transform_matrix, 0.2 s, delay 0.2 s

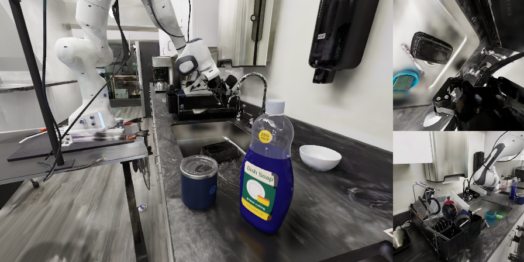R 621 -150 286, 51 0 -86, 75 49 45, 54. Camera 89 -971 464, 39 86 -33, 91 -41 0
matrix: -0.416 0.751 0.512 0.621 0.874 0.485 -0.002 -0.150 -0.250 0.447 -0.859 0.286; gripper: 0.054

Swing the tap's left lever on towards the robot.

matrix: 0.059 0.717 0.694 0.712 0.984 -0.157 0.079 -0.127 0.166 0.679 -0.715 0.260
